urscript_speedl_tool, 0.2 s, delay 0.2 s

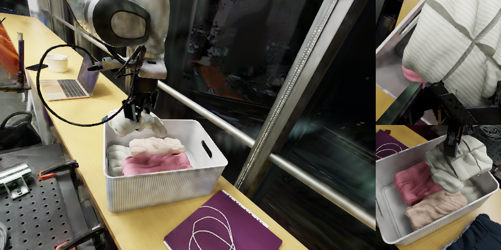R -83 308 501, 1 100 1, 38 -1 92, 50. Camera 548, 11 49 86, 98 -21 0

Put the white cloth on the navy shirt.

speedl(in_tool([0.002, 0.000, 0.000, 0.00, 0.00, 0.00]), a=5)
rq_move(225)
